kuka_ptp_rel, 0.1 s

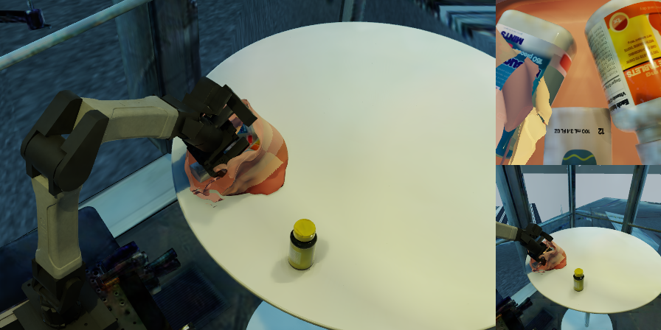R joints 9 104 69 -21 0 14, 412 76 26, 56 9 -83, -5 -99 -14, 61. Camera -128 -673 1093, 42 50 -76, 77 -64 1

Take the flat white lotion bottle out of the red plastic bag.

PTP_REL {A1 0.02, A2 0.03, A3 0.01, A4 -0.03, A5 0.05, A6 0.10}
GRIP(59.6)
